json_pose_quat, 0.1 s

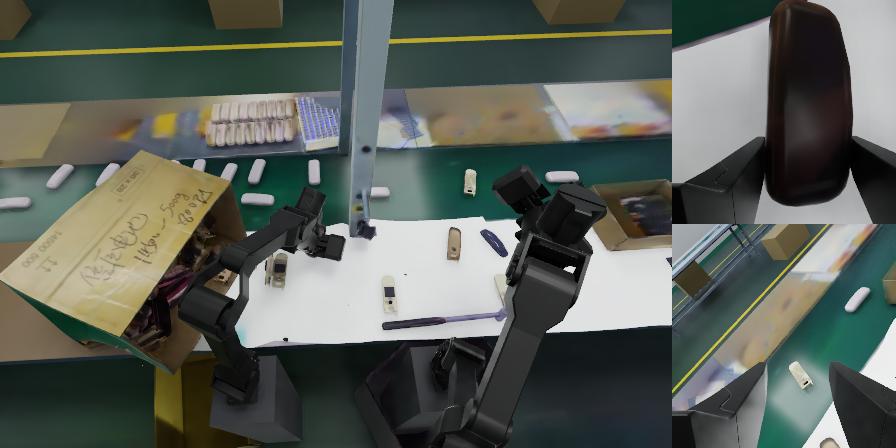R 221 -357 374, 82 -46 -34, -58 -64 -51, 32. L 333 67 49, 34 -14 -93, -32 -95 3, 38. Camera -154 27 894, 55 -3 -84, -5 -100 0
{"right": {"position": [0.221, -0.357, 0.374], "rotation": [0.018, -0.700, 0.426, -0.572], "gripper": 0.032}, "left": {"position": [0.333, 0.067, 0.049], "rotation": [0.044, 0.970, -0.157, 0.182], "gripper": 0.038}}

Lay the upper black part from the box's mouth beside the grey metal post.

{"right": {"position": [0.217, -0.355, 0.382], "rotation": [0.016, -0.691, 0.423, -0.586]}, "left": {"position": [0.338, 0.031, 0.030], "rotation": [0.070, 0.952, -0.247, 0.167], "gripper": 0.031}}
